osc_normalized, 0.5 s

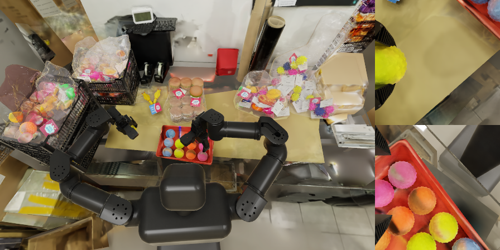R 357 -93 127, -17 1 -99, 75 64 -12, 82. L 499 307 121, 21 -5 -98, -60 78 -17, 46. Camera -96 -15 1198, 49 -2 -87, -6 -100 -1

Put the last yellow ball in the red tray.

[0.026, -0.348, 0.092, 0.002, 0.003, 0.001, -0.73, -0.015, -0.440, 0.001, -0.007, -0.002, -0.046, 0.95]
